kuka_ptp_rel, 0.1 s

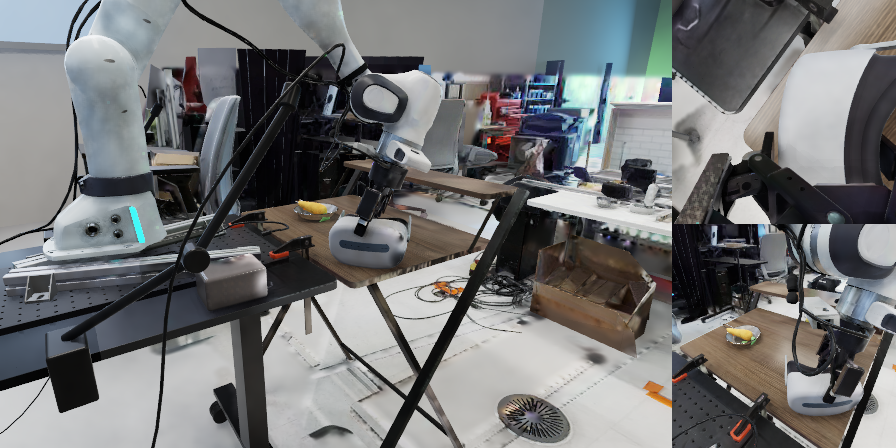R joints -8 33 -19 -115 11 125 18, 443 -222 76, -34 15 -93, 74 65 -17, 80. Camera -54 -945 370, 49 82 -30, 86 -51 0

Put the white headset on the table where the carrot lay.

PTP_REL {A1 -0.07, A2 0.01, A3 0.01, A4 -0.04, A5 0.17, A6 0.09, A7 -0.05}
GRIP(86.6)
